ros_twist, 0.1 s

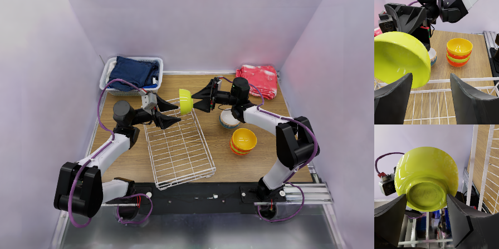R 346 6 256, 21 98 -4, -4 -3 -100, 58. L 275 81 268, 21 -97 9, -98 -21 1, 56. Camera -112 45 855, 49 -1 -87, -1 -100 0

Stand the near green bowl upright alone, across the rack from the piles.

right_twist: {linear: {x: 0.000, y: -0.004, z: -0.002}, angular: {x: 0.00, y: 0.00, z: 0.00}}
right_gripper: {position: 0.046}
left_twist: {linear: {x: 0.000, y: -0.034, z: 0.000}, angular: {x: 0.00, y: 0.00, z: 0.00}}
left_gripper: {position: 0.056}
